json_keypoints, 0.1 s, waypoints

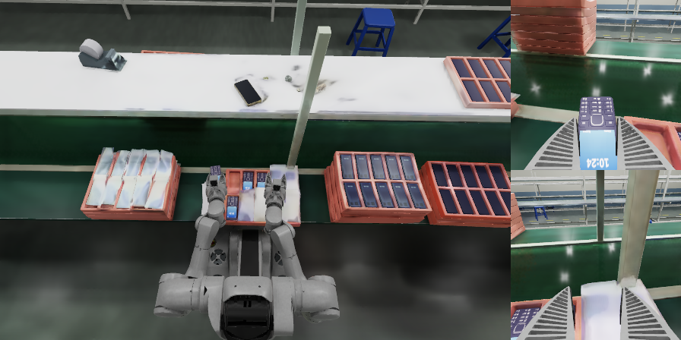R 604 -127 140, 91 -9 -41, -11 -99 -2, 69. L 626 186 96, 86 13 -49, 16 -99 2, 54. Camera -105 -15 1394, 51 0 -86, 1 -100 1
{"right": {"points": [495.2, -116.2, 189.2, 608.8, -83.4, 140.4, 598.9, -171.6, 138.9]}, "left": {"points": [522.2, 170.0, 154.4, 631.7, 149.3, 96.4, 619.8, 222.2, 95.0]}}

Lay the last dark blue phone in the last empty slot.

{"right": {"points": [494.8, -117.0, 188.5, 608.3, -82.5, 139.4, 598.4, -173.1, 137.6]}, "left": {"points": [517.6, 126.4, 149.8, 627.1, 99.4, 97.9, 624.0, 163.2, 97.5]}}
